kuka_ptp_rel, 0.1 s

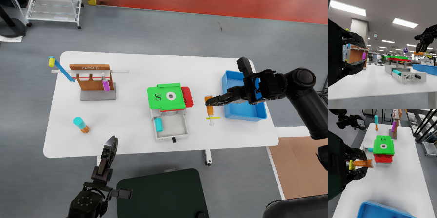R joints -40 -46 32 -87 -135 71 -59, 448 -175 187, 16 43 -89, 8 -90 -42, 26. L joints -12 64 -80 -100 -26 23 66, 363 247 128, 93 -36 10, 7 -10 -99, 47. Camera 176 188 850, 37 -21 -91, -16 -97 16

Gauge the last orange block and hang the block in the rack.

R: PTP_REL {A1 -1.46, A2 0.49, A3 -0.46, A4 2.40, A5 5.37, A6 4.54, A7 3.99}
R: GRIP(0.0)
L: PTP_REL {A1 -0.33, A2 -0.52, A3 0.31, A4 3.38, A5 1.92, A6 -5.45, A7 1.19}
L: GRIP(47.9)
